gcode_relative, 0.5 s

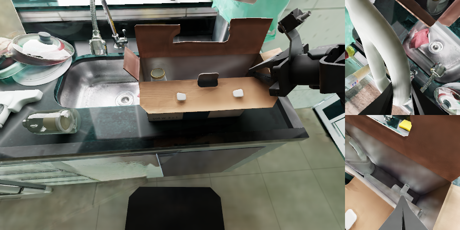R 494 -174 218, 59 48 -65, 65 -76 2, 0. L 624 146 382, 31 -25 -92, -61 69 -39, 25. Base. Camera 217 25 491, 49 0 -87, 1 -100 1

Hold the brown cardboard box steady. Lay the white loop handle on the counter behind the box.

T2 G91 G1 X47.3 Y-13.0 Z-8.0 A-3.4 B-2.6 C-6.6 S0.0
